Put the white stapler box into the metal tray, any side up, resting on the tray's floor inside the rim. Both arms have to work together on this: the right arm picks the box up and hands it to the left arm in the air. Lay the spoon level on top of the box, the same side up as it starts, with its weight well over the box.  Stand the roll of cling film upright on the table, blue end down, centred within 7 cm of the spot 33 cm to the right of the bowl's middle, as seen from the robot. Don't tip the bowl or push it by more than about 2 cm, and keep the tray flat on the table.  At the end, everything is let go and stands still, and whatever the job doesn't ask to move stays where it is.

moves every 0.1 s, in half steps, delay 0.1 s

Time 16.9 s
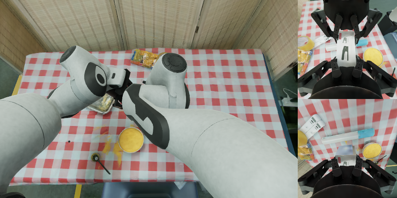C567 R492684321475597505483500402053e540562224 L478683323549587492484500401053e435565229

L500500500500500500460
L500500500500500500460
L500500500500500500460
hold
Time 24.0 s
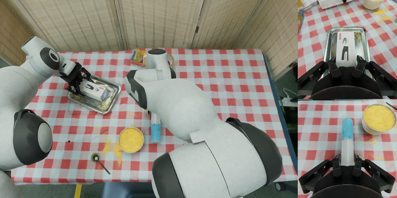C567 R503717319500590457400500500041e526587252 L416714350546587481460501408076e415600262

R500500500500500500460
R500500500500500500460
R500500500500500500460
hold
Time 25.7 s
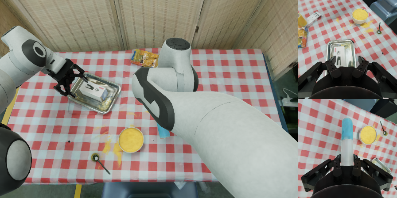C567 R507681317482598488408479468041e542562224 L418691333541589480454501411078e419577245

R553450465536472531490 L531514386506512509500
R559468464538472530490 L529508388506512509500
R561476461538472532490 L527508387506512509500
R564486458538472530490 L529512388506512509500
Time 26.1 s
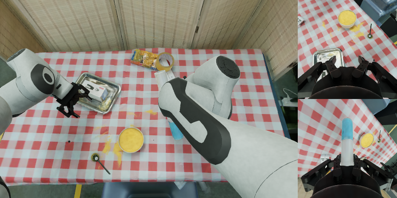C567 R519673310461592508423472442041e552556205 L425694310535591479446501416078e423565229

R563488461536472531490 L530510390507512511500
R563490463538472530490 L529510388507512511500
R567492460536472533490 L530508390506512509500
R570492459538472532490 L528510391506512509500
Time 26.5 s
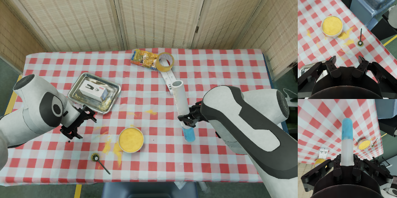C567 R533671302439577520444476421041e560555195 L431696287527594480439501421078e426558212

R572492456538472532490 L528510391506512509500
R574500456536472531490 L529520397506510509500
R577506453536472531490 L528530401504508507500
R571532461531474526490 L520546429503506505500
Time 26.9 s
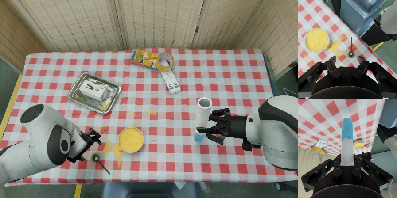C567 R549671291420555523466490406041e565556199 L437700265521596481433500426078e428555199

R559548470528478522490 L516554455503504503500
R524556488515486513490 L509550486
R505550503506494507490 L507544494
R496520507 L503520503
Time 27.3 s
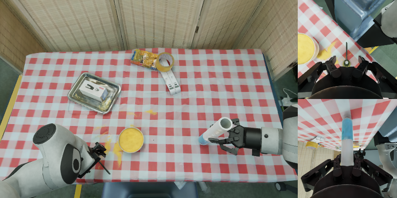C567 R556682287412543520477499403041e563559218 L439710259519596482431500427078e429555201

L502506501
R504494501 L500496502
R501496498 L500498502
hold
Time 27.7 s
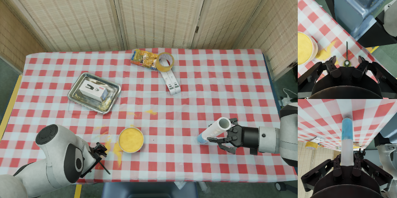C567 R556682288412542520477500403041e562560221 L439711259519596482431500427078e429556204

hold
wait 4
L503504497500500500492
L507510494500500500492
L507512494500498500495
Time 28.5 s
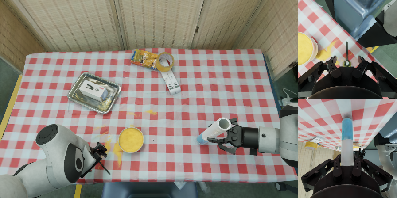C567 R556682287412542520477500403041e562560221 L440711258519596482431500427070e429556204

R500502500 L505516497
L506516499
L505514497
R500504500 L504514499
